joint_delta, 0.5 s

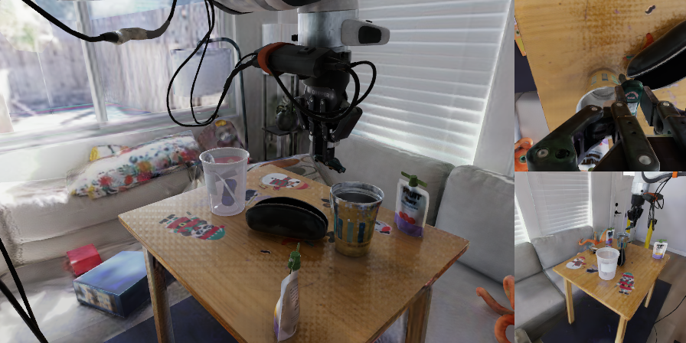R joints -56 11 48 -85 -8 95 5, 598 -138 215, 5 0 -100, 20 98 1, 22. Camera 118 -456 411, 66 65 -38, 70 -71 -2

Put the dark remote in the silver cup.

R598662476684392415568478
